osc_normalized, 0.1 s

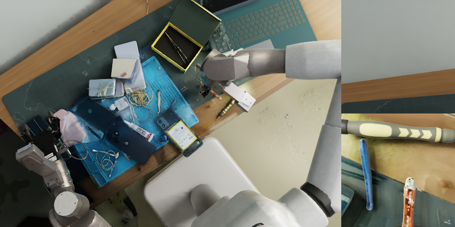R 367 -245 32, -1 -1 -100, -24 97 0, 12. L 573 226 198, 95 -17 -28, -18 -98 1, 70. Camera 288 -21 1093, 8 -7 -99, -62 -79 0

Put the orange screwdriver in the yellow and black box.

[0.038, -0.008, 0.097, 0.001, 0.000, -0.004, 1.00, 0.000, 0.000, 0.000, 0.000, 0.000, 0.000, -1.00]
